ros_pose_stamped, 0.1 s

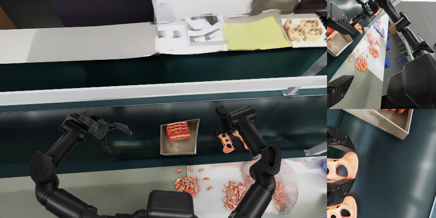R 542 -331 65, 6 3 -100, 43 -90 0, 68. L 358 208 305, -33 -87 -37, -74 49 -46, 98. Camera 61 22 1287, 46 2 -89, 7 -100 1
right_pose: {position: {x: 0.5415, y: -0.3312, z: 0.0649}, orientation: {x: -0.975, y: -0.218, z: -0.033, w: 0.007}}
right_gripper: {position: 0.0684}
left_pose: {position: {x: 0.3580, y: 0.2081, z: 0.3045}, orientation: {x: 0.278, y: -0.781, z: 0.424, w: 0.365}}
left_gripper: {position: 0.0975}

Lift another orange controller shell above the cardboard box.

right_pose: {position: {x: 0.5428, y: -0.3322, z: 0.0668}, orientation: {x: -0.975, y: -0.218, z: -0.034, w: 0.006}}
right_gripper: {position: 0.0502}
left_pose: {position: {x: 0.3579, y: 0.2080, z: 0.3046}, orientation: {x: 0.278, y: -0.781, z: 0.424, w: 0.365}}
left_gripper: {position: 0.0976}
